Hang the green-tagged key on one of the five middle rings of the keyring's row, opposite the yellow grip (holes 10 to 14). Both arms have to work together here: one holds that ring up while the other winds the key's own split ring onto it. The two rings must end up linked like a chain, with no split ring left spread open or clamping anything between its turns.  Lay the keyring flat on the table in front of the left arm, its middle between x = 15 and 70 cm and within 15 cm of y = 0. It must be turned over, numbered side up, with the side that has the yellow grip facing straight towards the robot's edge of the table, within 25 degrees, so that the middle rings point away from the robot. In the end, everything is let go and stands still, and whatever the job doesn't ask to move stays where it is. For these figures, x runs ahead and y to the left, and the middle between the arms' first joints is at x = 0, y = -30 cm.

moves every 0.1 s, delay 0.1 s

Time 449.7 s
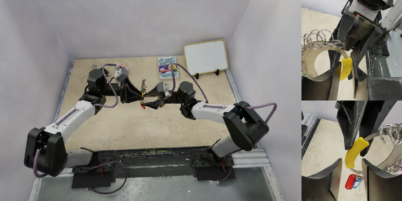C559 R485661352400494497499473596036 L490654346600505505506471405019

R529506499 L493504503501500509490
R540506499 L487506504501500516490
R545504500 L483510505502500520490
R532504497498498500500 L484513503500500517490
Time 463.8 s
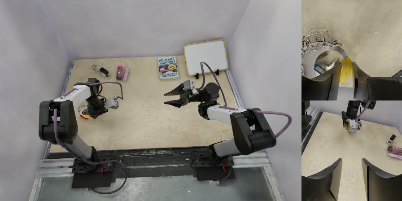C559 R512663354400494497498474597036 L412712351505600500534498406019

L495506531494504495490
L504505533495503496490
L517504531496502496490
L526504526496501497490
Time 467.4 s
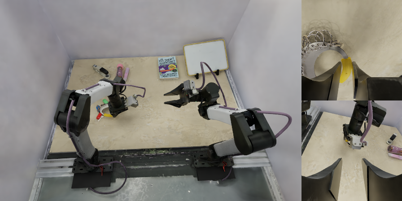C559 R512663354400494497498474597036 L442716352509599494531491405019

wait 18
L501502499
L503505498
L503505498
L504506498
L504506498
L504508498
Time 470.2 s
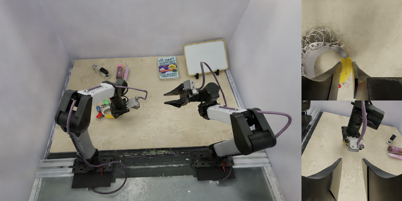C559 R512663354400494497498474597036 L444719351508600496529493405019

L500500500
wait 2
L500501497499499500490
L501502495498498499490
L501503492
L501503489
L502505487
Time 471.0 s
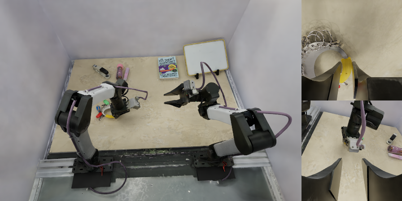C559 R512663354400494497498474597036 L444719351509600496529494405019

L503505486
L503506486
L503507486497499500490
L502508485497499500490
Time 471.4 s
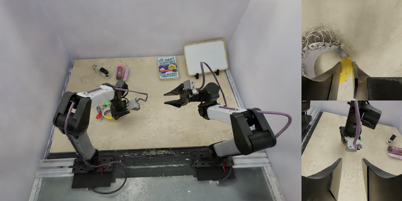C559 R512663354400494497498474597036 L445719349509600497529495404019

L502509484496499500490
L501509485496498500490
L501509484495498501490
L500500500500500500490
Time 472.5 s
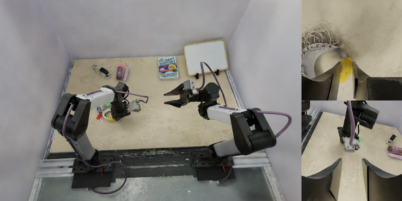C559 R512663354400494497498474597036 L446719348510600499529496404020

L500500500500500500505
hold
hold
hold
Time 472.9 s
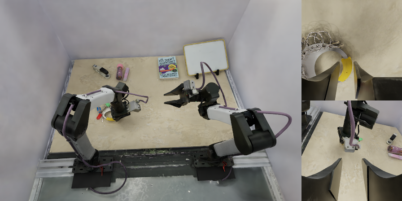C559 R512663354400494497498474597036 L446719348510600499529496404025

hold
L500500500500500500510
L500500500500500500510
L500500500500500500507
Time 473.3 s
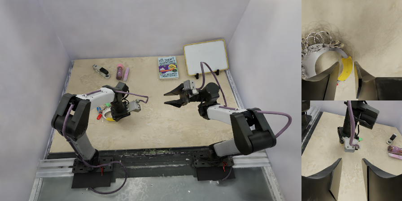C559 R512663354400494497498474597036 L446719348510600499529496404034

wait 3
L500498500
L500496500
L500490500
L501484500
L501472503502500497500
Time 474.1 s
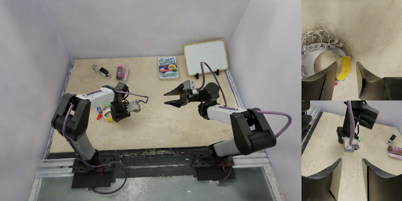C559 R512663354400494497498474597036 L445719347509600498529495404034

L501461506504499495500
L498455509505499492500
L496455511504499491500
L492461513503499491500
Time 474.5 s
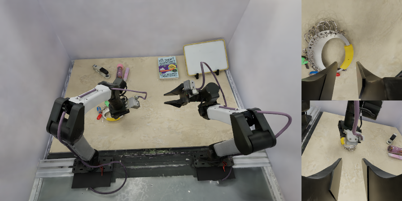C559 R512663354400494497498474597036 L445707350514599504530499405034

L491467513502499492500
L491474513501500492500
L492477514501501493500
L495482513502501493500
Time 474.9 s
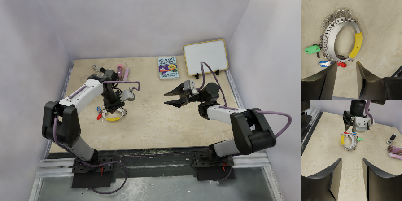C559 R512663354400494497498474597036 L441699355520598506532499405034

L497486511501501494500
L500493506500501496500
L502495504500501497500
L503498502
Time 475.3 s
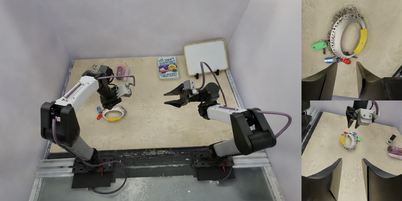C559 R512663354400494497498474597036 L440696356523597507531499405034

L503499503
L502499503
L502499503
L502499503
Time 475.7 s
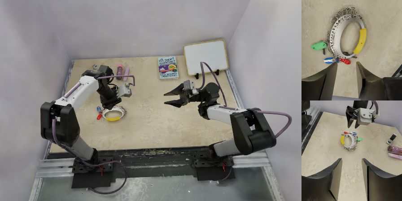C559 R512663354400494497498474597036 L440696356524597507531499405034

L501500503
hold
hold
L500502500
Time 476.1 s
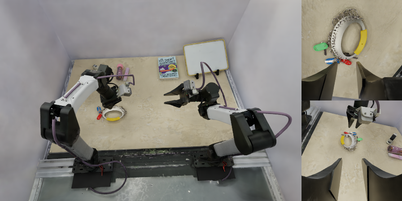C559 R512663354400494497498474597036 L440696357525596507531499405034

hold
hold
hold
hold
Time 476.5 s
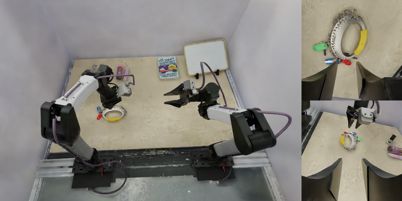C559 R512663354400494497498474597036 L440696357525597507531499405034

hold
L504506495500500503500
L508513490501499505500
L510522485501498509500
L511531480501497512500
L507533482503496514500
L504532488505494514500
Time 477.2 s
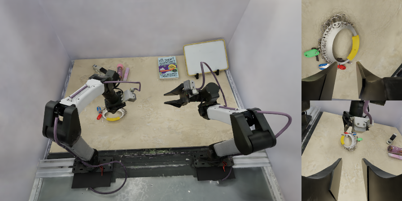C559 R512663354400494497498474597036 L445704351518598503528498404034

L499523496506494510500
L498522499506494510500
L497523500505494509500
L497524498503495509500
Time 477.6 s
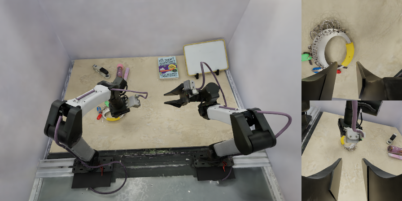C559 R512663354400494497498474597036 L446709350510599507531503405034

L497524497502496507500
L495521498502497505500
L495518499503497504500
L495515498502498504500
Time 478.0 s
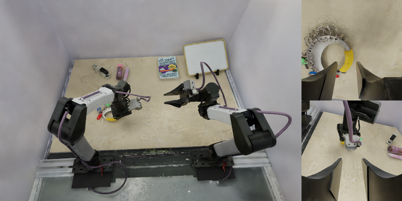C559 R512663354400494497498474597036 L447714349507600507532504405034

L496514498502498503500
L496514498502498503500
L496514497502498503500
L496514496501498503500
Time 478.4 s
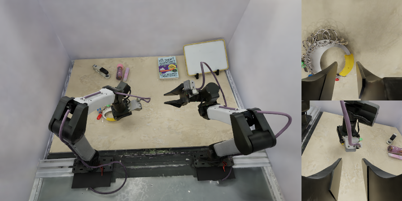C559 R512663354400494497498474597036 L447717349507599508532505405034

L496513497501498504500
L495511496501499504500
L495509496501499504500
L495507496501499503500
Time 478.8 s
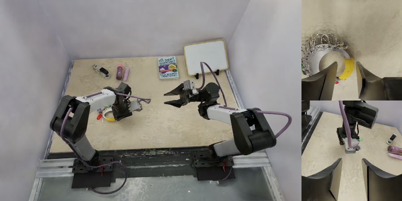C559 R512663354400494497498474597036 L447718349507599507532505406034

L495506496501498503500
L495506496501499503500
L494506495501499503500
L495505496501499503500
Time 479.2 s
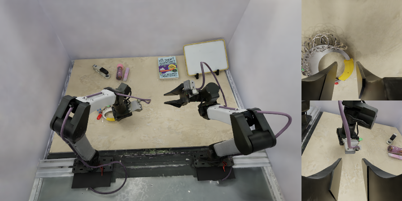C559 R512663354400494497498474597036 L447719349506600507533505406034

L497502498
hold
hold
hold
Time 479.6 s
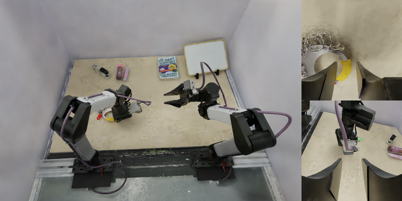C559 R512663354400494497498474597036 L446720348504600508533506406034

hold
hold
L500499500500500500489
L500499500500500500489
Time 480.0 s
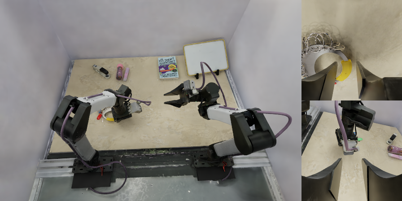C559 R512663354400494497498474597036 L446720348504600508533507406031

L500499500500500500492
hold
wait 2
L501499500500500500491
L501499500500500500491
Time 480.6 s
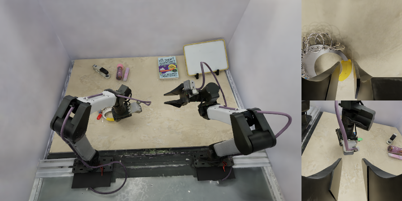C559 R512663354400494497498474597036 L446720348504600508533507406021

L500499500500500500493
L500499500500500500495
L500499500500500500495
L500499500500500500495
L500499500500500500481
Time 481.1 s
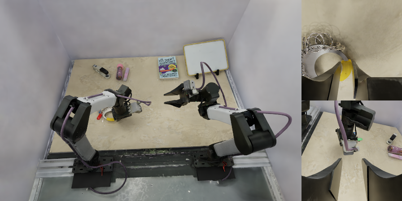C559 R512663354400494497498474597036 L446720348504600508533507406019

hold
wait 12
L501499502500499500490
L501500503500498500490
L501501504500496500490
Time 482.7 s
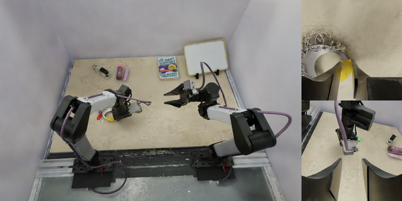C559 R512663354400494497498474597036 L446720348504600508534507406019

L501501505500496501490
L501502505500495501490
L501504505500496502490
L499507504499496503490
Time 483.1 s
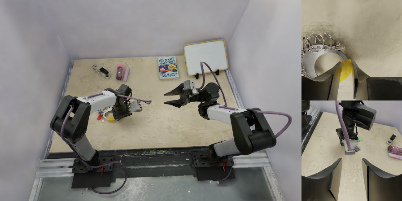C559 R512663354400494497498474597036 L446719349504599509537507407019

L499509503499497504490
L499510502498497504490
L499511501498498504490
L499511502498499504490
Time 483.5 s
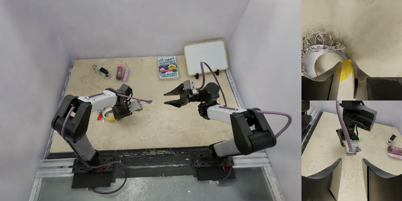C559 R512663354400494497498474597036 L446720349502600509539508408019

L499511502499499504490
L499510502499500504490
L498510502499500503490
L498510501498500503490
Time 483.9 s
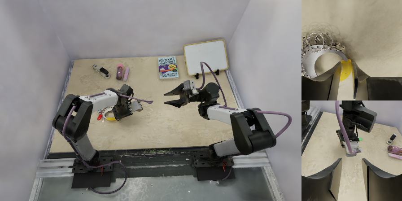C559 R512663354400494497498474597036 L446720349500600510539509408019

L498510502
L498510501
L498509501
L498508499
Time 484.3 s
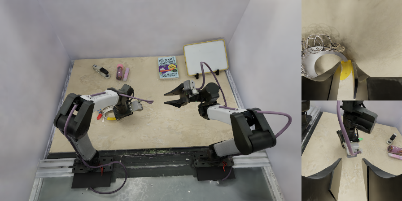C559 R512663354400494497498474597036 L446721350498599510539510408019

L500500500500500500490
L500500500
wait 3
L500500499
L499501499
L497501499
L496501499
L494502499
L492502498
L490502498
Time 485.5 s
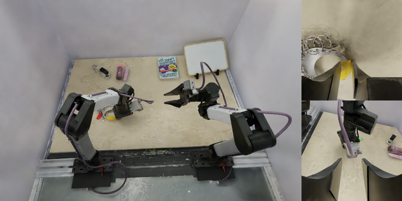C559 R512663354400494497498474597036 L445721351497599510539511409019

L489502497
L489502495
L489501494
L490502493
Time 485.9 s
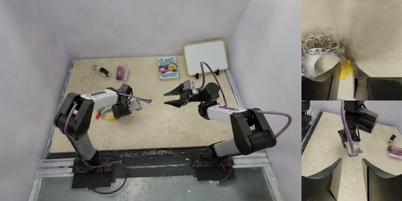C559 R512663354400494497498474597036 L443721352497599511539511409019

L490502493
L492502493
L492502492
L494502492
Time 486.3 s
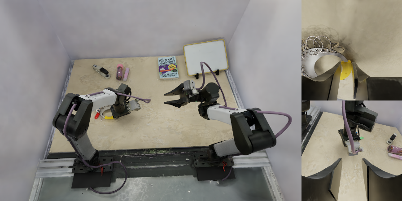C559 R512663354400494497498474597036 L442721352497599511539512409019

L494502492
L495502492
L495502492
L500500500500500500490
